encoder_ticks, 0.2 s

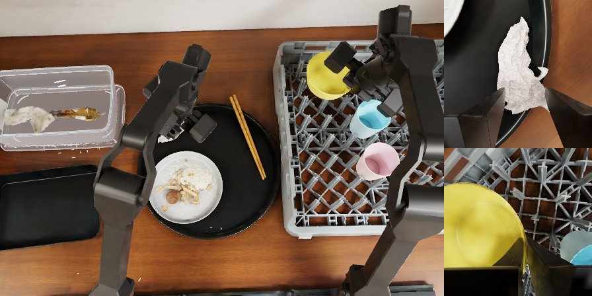R joints -8 117 106 -61 -6 34, 464 -290 164, 32 6 -95, -62 -75 -26, 1. L joints -20 133 108 -60 -13 -158, 456 125 54, 16 19 -97, 63 73 25, 42. Camera 28 24 905, 37 -1 -93, -3 -100 0
1961,3382,3253,1356,1980,2438,1,1825,3564,3280,1365,1895,246,42

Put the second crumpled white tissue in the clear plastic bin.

1870,3438,3342,1312,1959,2349,0,1825,3581,3247,1415,1897,247,43
